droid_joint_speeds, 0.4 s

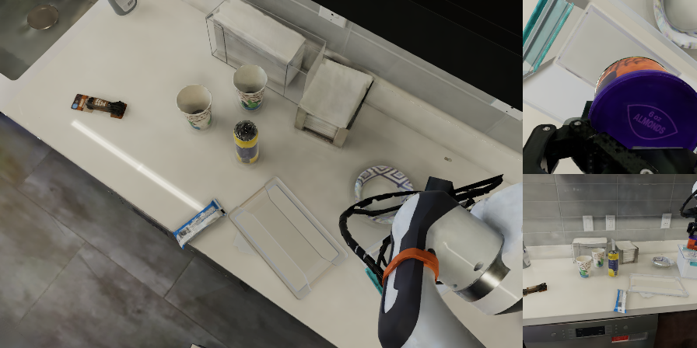R joints -16 5 -4 -120 -1 128 75, 536 -200 183, 2 -4 -100, 100 -8 2, 84. Camera 298 95 959, 31 11 -94, 35 -94 1

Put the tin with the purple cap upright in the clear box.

[-0.01, 0.02, -0.02, 0.02, 0.00, 0.01, 0.03, 0.49]
